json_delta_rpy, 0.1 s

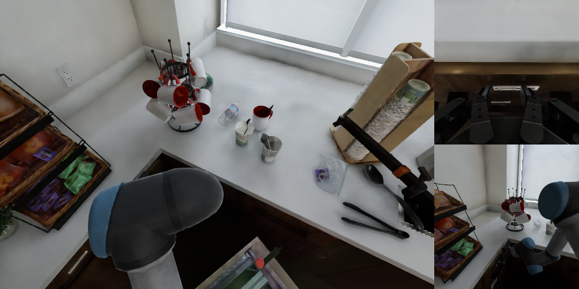R 660 124 -64, 57 36 -74, 54 -84 0, 40. Camera 147 4 817, 52 -30 -80, -49 -87 0

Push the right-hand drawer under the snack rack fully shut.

{"arm": {"position": {"x": 1.0, "y": 0.8, "z": 0.0}}}
